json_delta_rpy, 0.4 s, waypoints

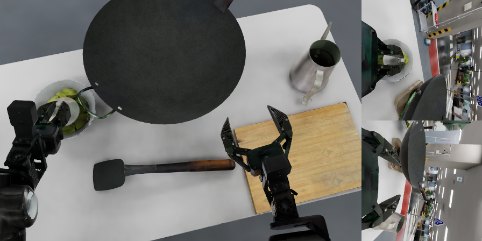R 515 -262 171, 99 4 -9, 5 -99 13, 96. L 643 190 99, 79 -21 -57, -25 -97 0, 16. Camera 221 -42 998, 33 -7 -94, -21 -98 0

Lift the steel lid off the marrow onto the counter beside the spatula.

{"left": {"position": {"x": 2.7, "y": 0.2, "z": 55.0}, "rotation": {"roll": 0.0, "pitch": -0.6, "yaw": 0.1}, "grip": 0.00}}
